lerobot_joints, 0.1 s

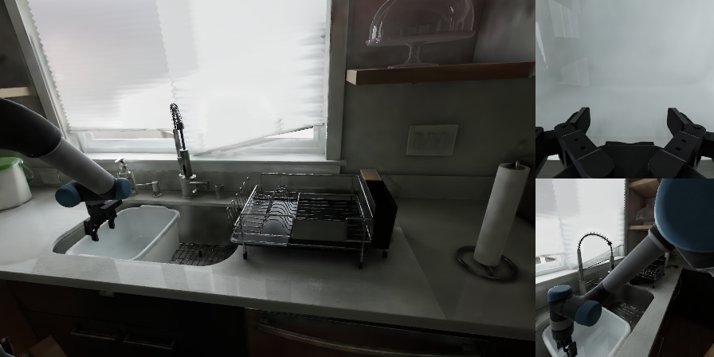R joints -142 -45 92 -139 -84 103, 430 540 185, -4 9 -99, -90 -43 0, 85. Camera 92 -604 792, 73 56 -38, 59 -81 -5
{"j1.pos": -141.8, "j2.pos": -45.3, "j3.pos": 92.3, "j4.pos": -138.5, "j5.pos": -84.3, "j6.pos": 102.9, "grip.pos": 100}

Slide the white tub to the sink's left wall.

{"j1.pos": -140.7, "j2.pos": -44.8, "j3.pos": 91.3, "j4.pos": -138.2, "j5.pos": -84.2, "j6.pos": 103.8, "grip.pos": 100}
